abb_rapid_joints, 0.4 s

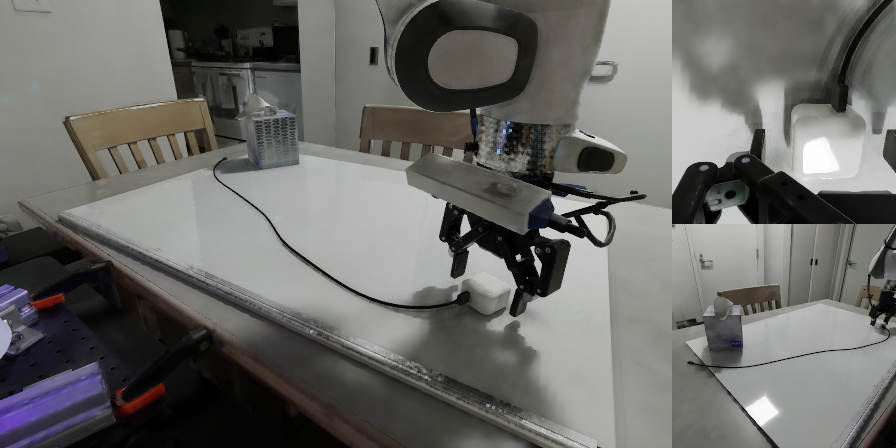R joints -18 36 -19 -120 27 151 -38, 449 -349 19, 0 3 -100, 35 94 2, 84. Camera 35 -431 302, 72 54 -44, 60 -80 -1
MoveAbsJ [-18.1,36.1,-18.6,-119.6,26.6,151.1,-37.9], vmax, fine, tool0;
g_MoveTo 83.6;

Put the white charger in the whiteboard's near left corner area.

MoveAbsJ [-16.1,35.9,-20.1,-120.6,26.7,152.4,-36.5], vmax, fine, tool0;
g_MoveTo 84.0;
